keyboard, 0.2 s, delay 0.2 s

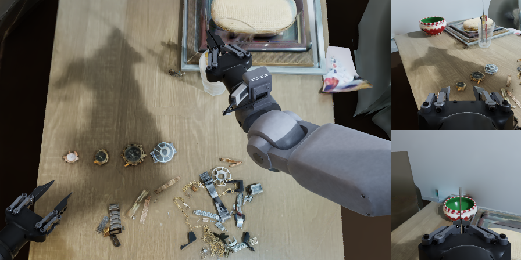R 26 930 513, -36 32 87, 92 1 38, 3. L -275 1047 219, 44 50 75, 86 0 -51, 45. Camera 1163, 0 95 32, 100 0 0

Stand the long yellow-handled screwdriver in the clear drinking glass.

R> f16 x3
